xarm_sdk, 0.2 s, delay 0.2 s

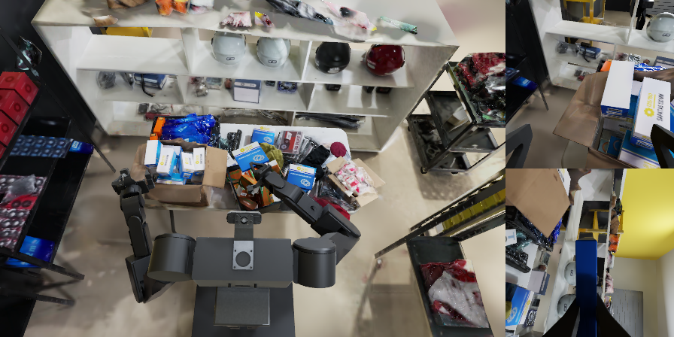R 456 -21 381, 72 67 -16, 11 12 99, 9. L 379 461 404, 90 27 -33, 29 -96 1, 99. Camera -174 -9 1439, 50 -1 -87, 2 -100 2
right.set_servo_cartesian([456.0, -21.2, 381.2, 99.1, 0.7, 133.1])
right.set_gripper_position(76)
left.set_servo_cartesian([379.0, 461.4, 404.3, 178.4, -70.8, 18.3])
left.set_gripper_position(845)

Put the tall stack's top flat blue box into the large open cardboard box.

right.set_servo_cartesian([457.6, 37.9, 394.6, 98.8, 0.2, 136.2])
right.set_gripper_position(0)
left.set_servo_cartesian([370.4, 508.8, 402.7, 178.8, -70.7, 21.4])
